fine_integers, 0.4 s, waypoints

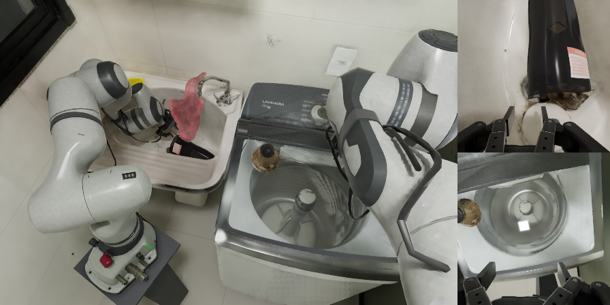R 413 -148 658, 0 0 -100, 18 -98 0, 88. L 531 621 82, 22 -20 -96, -98 -4 -22, 41. Camera -61 -96 1282, 45 29 -84, 55 -84 0
41286,-14810,65839,-31277,-2779,-74,8778,53093,62122,8196,-22078,21682,-4670,4110

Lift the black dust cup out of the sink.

41287,-14812,65841,-31276,-2787,-73,8783,53509,60632,3895,-22201,21725,-5573,4089
